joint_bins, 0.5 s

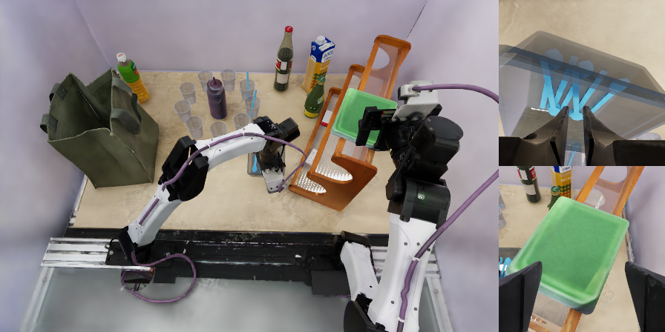R joints -15 43 68 -38 -13 -8, 254 -336 369, 97 -3 -24, 0 -100 9, 90. L joints -53 138 120 -66 -1 108, 328 -79 39, 7 -6 -100, -30 95 -8, 15. Camera -144 -34 890, 46 1 -89, 2 -100 0

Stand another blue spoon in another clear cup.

128 128 128 128 128 128 255 128 137 136 124 128 128 41
